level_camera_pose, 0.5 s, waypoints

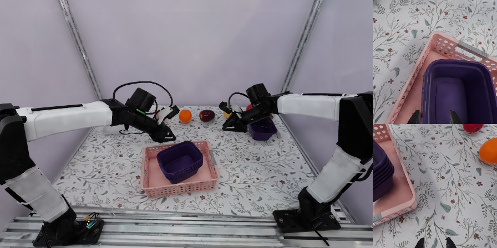R 163 485 571, -72 65 22, 27 -3 96, 19. L -67 464 492, 67 71 22, 49 -20 -85, 28. Camera 638, -1 63 78, 100 2 0
R541621393428565522527497596019 L483616373567571522549480415028

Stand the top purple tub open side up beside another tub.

R527620380420557480478503598012 L484619374567571522549480415028
